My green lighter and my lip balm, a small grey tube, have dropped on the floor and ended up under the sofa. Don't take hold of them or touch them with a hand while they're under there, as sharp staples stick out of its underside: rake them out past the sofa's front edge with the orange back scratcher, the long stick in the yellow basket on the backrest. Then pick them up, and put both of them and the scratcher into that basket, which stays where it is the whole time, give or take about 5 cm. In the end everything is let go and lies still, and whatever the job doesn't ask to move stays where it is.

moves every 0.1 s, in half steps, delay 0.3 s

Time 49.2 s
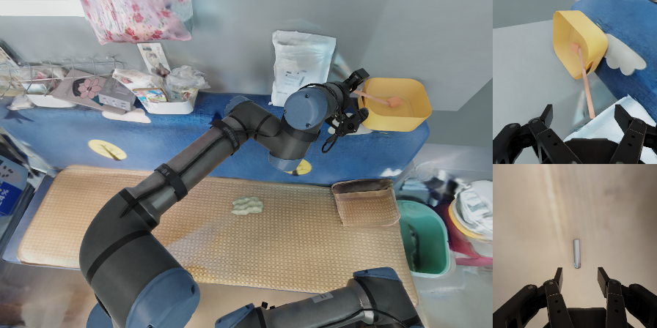C560 R501853232500600500474500404052 L566631384556551565443581486087

L545578634
L527556588
L507520527
hold
hold
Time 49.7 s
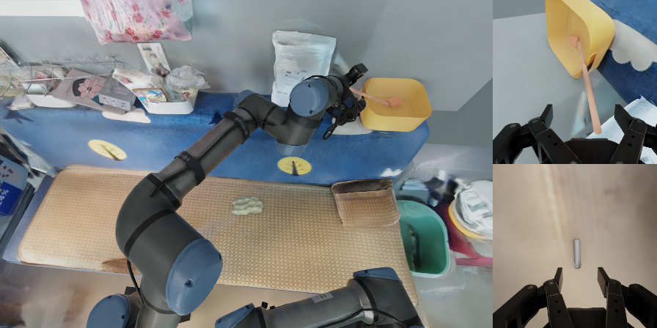C560 R501853232500600500474500404052 L573641401557551564442581487087

hold
L499502501499500501460
L500500500500500500460
L500498500500500500460
L500498500500500500460
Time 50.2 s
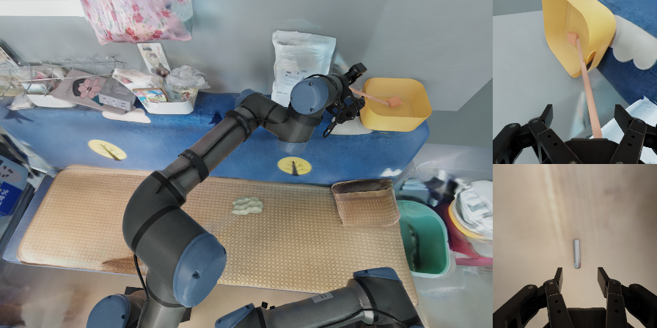C560 R501853232500600500474500404052 L573642401557551564442580487086

L500500500500500500460
L500498500500500500460
L500500500500500500470
L500502500500500500485
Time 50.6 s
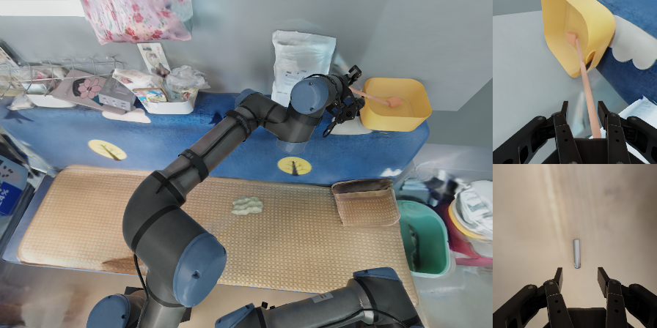C560 R501853232500600500474500404052 L573642401557552564442580487030

L500500500500500500495
hold
hold
hold
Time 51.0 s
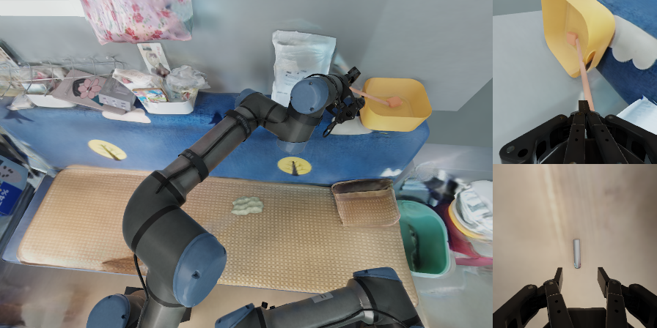C560 R501853232500600500474500404052 L573641401557551564442580487001

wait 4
L499490496
L499480493
L495454483
L493430473
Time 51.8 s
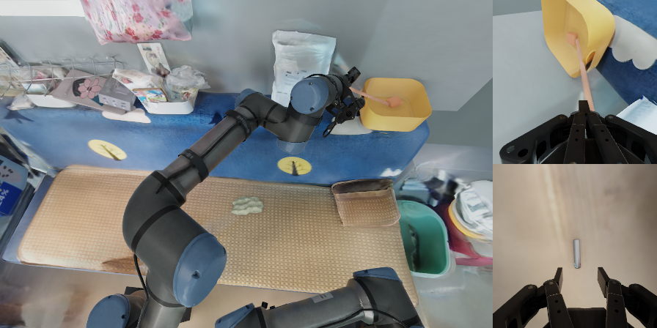C560 R501853232500600500474500404052 L573642401557552564442580487001

L489406463
L488396459
L489400460
L491410464
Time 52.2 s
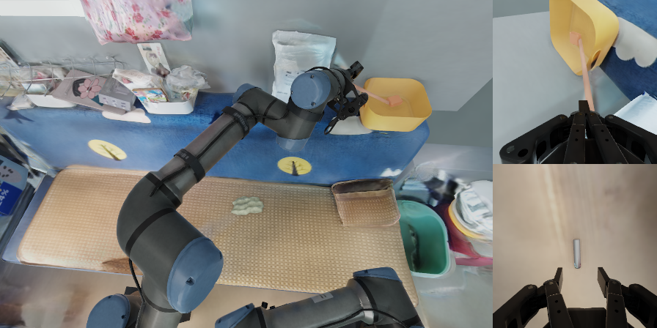C560 R501853232500600500474500404052 L572633399557552564442580487001

L493438473
L495456480
L499480490
L499488496
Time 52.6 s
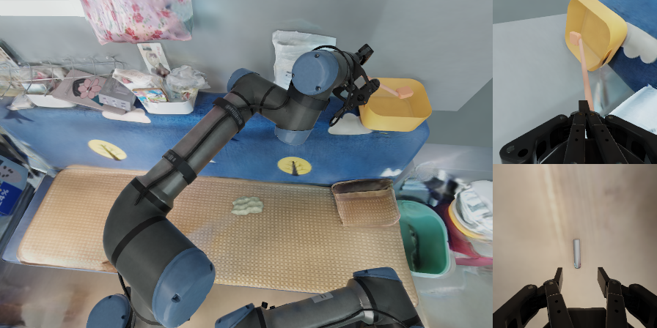C560 R501853232500600500474500404052 L570617392557552564442580487001

L500496497
hold
hold
L489496497
